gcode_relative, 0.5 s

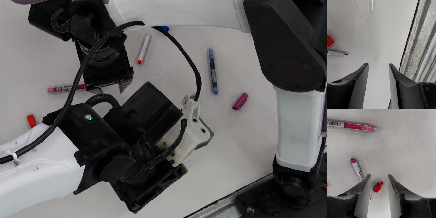R 302 -91 86, 34 -10 -93, -20 -98 3, 28. L 103 -58 76, 6 -35 -93, -99 -13 -1, 34. Camera -116 13 703, 46 -23 -86, -45 -89 0

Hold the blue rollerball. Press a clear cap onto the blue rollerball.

T1 G91 G1 X1.1 Y-73.8 Z-3.3 A-0.2 B0.2 C-2.9 S29.2
T2 G91 G1 X8.3 Y-30.6 Z-0.9 A0.0 B0.0 C0.0 S34.9
